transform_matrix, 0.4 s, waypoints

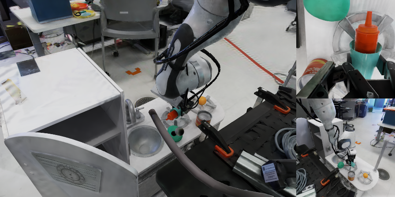R 604 -5 60, 2 -12 -99, 98 21 0, 45. Camera 124 463 685, 65 -41 -64, -54 -84 0
matrix: -0.205 0.979 0.021 0.604 0.971 0.206 -0.119 -0.005 -0.121 -0.004 -0.993 0.060; gripper: 0.045

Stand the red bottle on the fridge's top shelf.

matrix: -0.238 0.970 0.037 0.610 0.961 0.241 -0.134 -0.002 -0.139 0.004 -0.990 0.044; gripper: 0.011
